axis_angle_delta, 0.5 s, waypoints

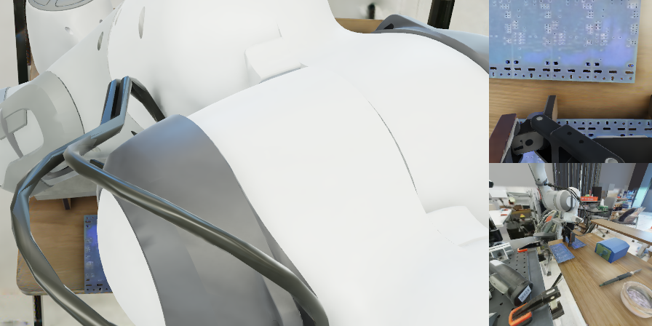R 530 237 4, -20 -10 -97, -9 99 -9, 90. Camera 151 217 859, 45 -17 -87, -6 -98 17

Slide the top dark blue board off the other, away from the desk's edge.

position: 1.4 -0.6 -2.1; rotation: -0.01 0.00 -1.00 13.5
